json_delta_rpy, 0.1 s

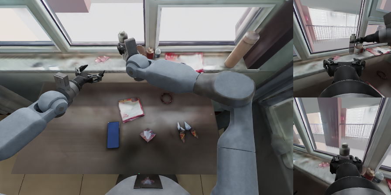R 772 132 314, 87 32 -39, 35 -94 0, 48. L 622 275 281, 87 -32 -38, -34 -94 0, 103. Camera 150 0 906, 43 1 -91, 0 -100 -1

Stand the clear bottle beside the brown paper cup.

{"right": {"position": {"x": 1.5, "y": -0.6, "z": -0.5}, "grip": 0.04}}
